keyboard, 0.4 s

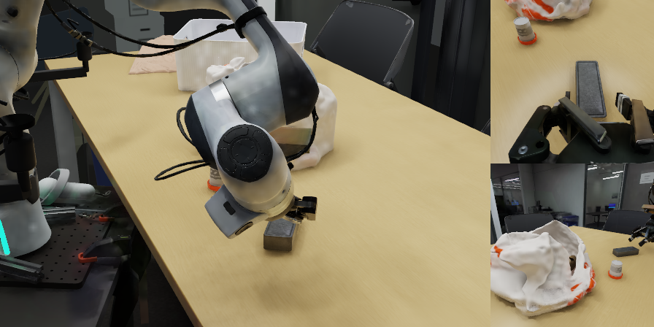R 58 528 986, 17 64 75, 98 0 -22, 71. Camera 591, 0 40 92, 100 0 0

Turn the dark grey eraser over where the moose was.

> d5 f21 w11 q1
